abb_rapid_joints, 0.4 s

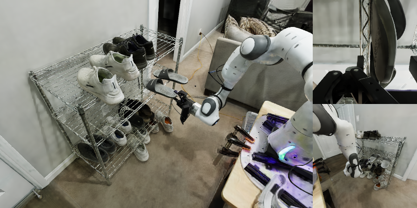R joints -39 85 18 -99 152 96 -106, 650 -150 -131, 99 -15 0, 1 0 100, 60. Camera 220 673 661, 42 -58 -70, -79 -61 4
MoveAbsJ [-39.5,85.3,18.0,-98.6,152.4,95.6,-105.7], vmax, fine, tool0;
g_MoveTo 60.1;

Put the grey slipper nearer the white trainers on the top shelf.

MoveAbsJ [-40.0,86.8,19.3,-95.8,150.0,98.2,-106.0], vmax, fine, tool0;
g_MoveTo 60.3;
